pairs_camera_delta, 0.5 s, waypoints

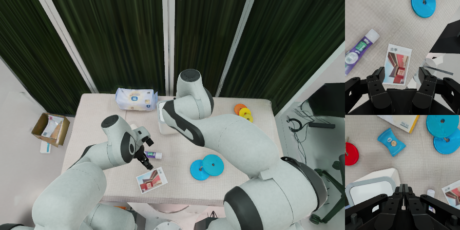R 54 17 1039, -2 47 88, -10 88 -47, 1. L -119 220 1012, 32 61 73, 55 51 -66, 60. Camera 1163, 1 -48 -88

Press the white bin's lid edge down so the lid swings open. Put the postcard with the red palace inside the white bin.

R: position x=-54 y=-27 z=+37 rotation rx=-0.2 ry=+0.3 rz=-0.1 grip=-1 | L: position x=+28 y=+33 z=+26 rotation rx=-5.4 ry=-2.3 rz=-9.9 grip=+1
